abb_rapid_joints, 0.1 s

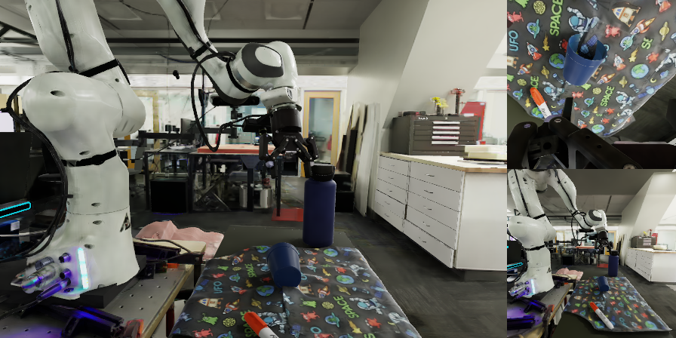R joints -3 -18 32 -149 -15 131 101, 388 142 217, 12 -32 -94, 89 45 -3, 88. Camera 343 -540 318, -7 99 -12, 100 7 2
MoveAbsJ [-3.0,-17.8,32.4,-148.7,-14.6,130.7,101.0], vmax, fine, tool0;
g_MoveTo 88.0;

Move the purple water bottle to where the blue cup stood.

MoveAbsJ [1.2,-17.3,28.7,-139.5,-6.7,123.4,84.6], vmax, fine, tool0;
